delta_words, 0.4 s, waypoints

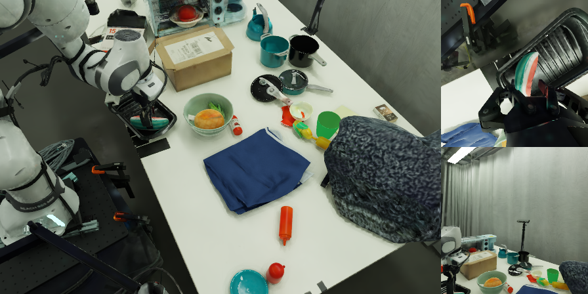R -240 892 759, 1 100 -1, -4 1 100, 66. Camera 929, 0 81 58, 100 0 0

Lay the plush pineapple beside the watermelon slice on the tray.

R right 153 up 96 near 6 tipnear 8 ccw 5 open 22
